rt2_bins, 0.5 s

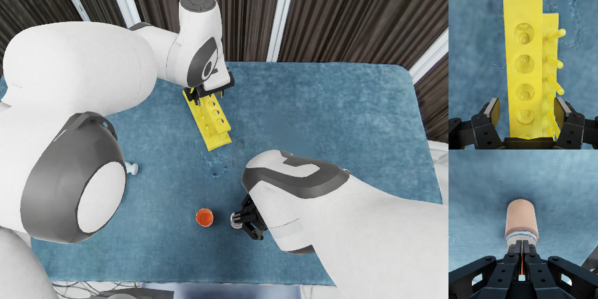R 276 -26 76, -6 57 -82, -100 -9 1, 1. L 611 89 103, -1 0 -100, -48 88 0, 60. Camera 137 -12 849, 39 5 -92, 9 -100 -2

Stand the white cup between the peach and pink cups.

0 128 128 128 128 128 128 254 128 128 127 128 128 128 75
